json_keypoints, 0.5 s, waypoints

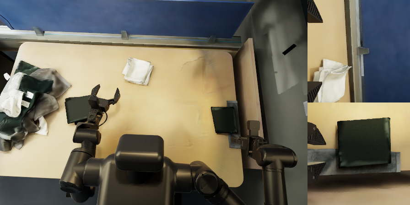R 194 -533 88, 28 0 -96, 0 -100 0, 36. L 480 229 117, 95 -15 -28, -16 -99 0, 108. Camera 50 -42 1193, 30 0 -96, 4 -100 1
{"right": {"points": [159.9, -533.3, 203.5, 193.5, -505.2, 88.4, 193.6, -561.0, 88.3]}, "left": {"points": [366.5, 247.2, 151.0, 470.2, 166.0, 117.1, 490.1, 292.2, 116.6]}}

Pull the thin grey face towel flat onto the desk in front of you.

{"right": {"points": [162.8, -524.8, 143.8, 192.7, -497.7, 27.5, 192.6, -553.0, 27.7]}}
